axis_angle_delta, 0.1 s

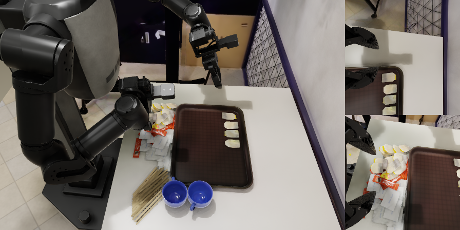R 195 9 96, 12 31 -94, 15 -94 -30, 92. L 474 224 123, 42 2 -91, 3 -100 0, 47. Camera 360 -681 886, -7 67 -74, 99 11 0

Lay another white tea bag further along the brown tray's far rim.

right position: -0.6 0.8 -0.3; rotation: 0.02 0.95 0.30 1.7
